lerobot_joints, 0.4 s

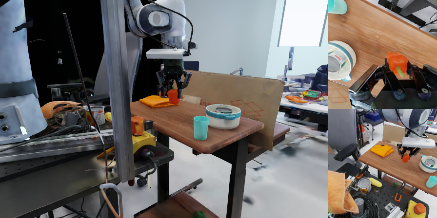R joints 6 16 -12 -137 8 154 -40, 508 -57 92, 3 1 -100, -46 89 -1, 40. Camera 17 -674 268, 56 78 -28, 81 -58 0
{"j1.pos": 6.2, "j2.pos": 16.1, "j3.pos": -11.9, "j4.pos": -136.7, "j5.pos": 8.1, "j6.pos": 154.5, "j7.pos": -40.5, "grip.pos": 46}

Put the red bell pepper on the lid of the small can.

{"j1.pos": 2.5, "j2.pos": 18.7, "j3.pos": -13.7, "j4.pos": -126.8, "j5.pos": 6.8, "j6.pos": 145.3, "j7.pos": -44.8, "grip.pos": 0}
